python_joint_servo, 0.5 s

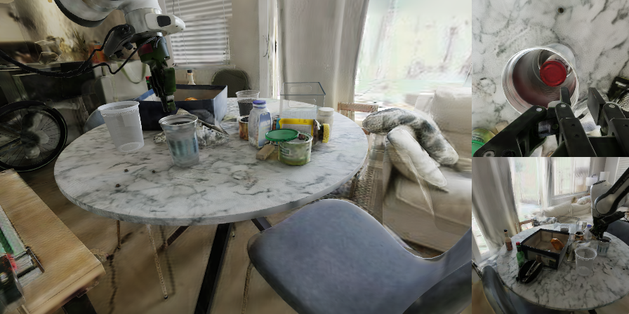R joints 50 2 -63 -141 -18 141 17, 454 -144 147, -5 -23 -97, 27 93 -23, 26. Camera 84 -662 289, 70 57 -44, 61 -79 -5
arm.servo_j([0.871, 0.040, -1.101, -2.464, -0.322, 2.469, 0.292])
arm.gripper.move(0.026)

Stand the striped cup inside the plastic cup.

arm.servo_j([0.810, 0.192, -1.033, -2.466, -0.148, 2.562, 0.171])
